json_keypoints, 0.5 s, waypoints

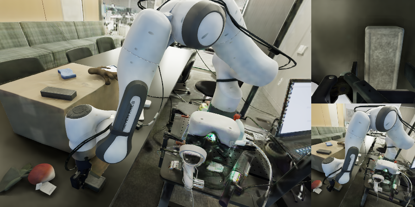R 457 373 21, 0 0 -100, 3 100 0, 76. Camera 175 671 644, 17 -84 -52, -95 -29 14
{"arm": {"points": [457.7, 373.5, 140.7, 455.9, 324.8, 20.9, 458.9, 420.9, 20.5]}}

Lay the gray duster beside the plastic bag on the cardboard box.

{"arm": {"points": [457.0, 372.9, 138.7, 456.2, 358.1, 18.6, 457.3, 388.9, 18.7]}}
